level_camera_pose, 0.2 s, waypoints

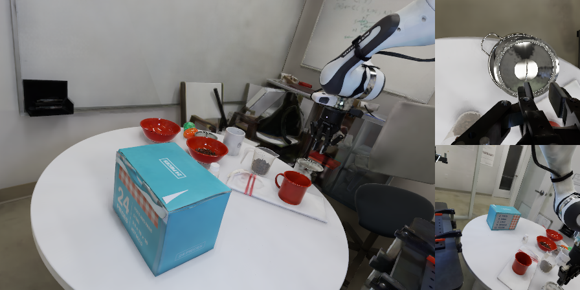R 461 320 865, 2 100 -1, 61 -2 -79, 25. Camera 464, 10 41 91, 97 -23 0
R615580466502600499561498421025

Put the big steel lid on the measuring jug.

R615581467501600500561500421026
